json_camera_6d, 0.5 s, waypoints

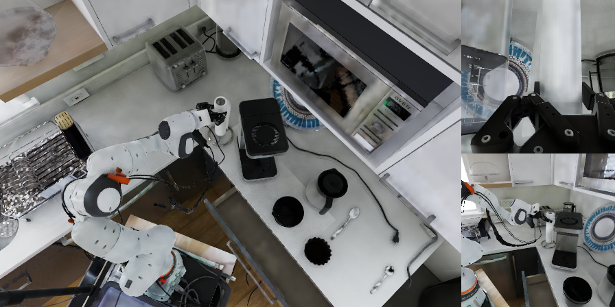R -48 -203 1266, 58 -34 74, -73 -63 28, 57. Camera 1513, 0 -41 -91
{"arm": {"position": [-0.048, -0.203, 1.266], "rotation": [-0.364, 0.700, 0.615, -0.726, -0.627, 0.284], "gripper": 0.057}}

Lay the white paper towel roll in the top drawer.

{"arm": {"position": [-0.050, -0.284, 1.081], "rotation": [-0.374, 0.703, 0.605, -0.720, -0.631, 0.289], "gripper": 0.017}}
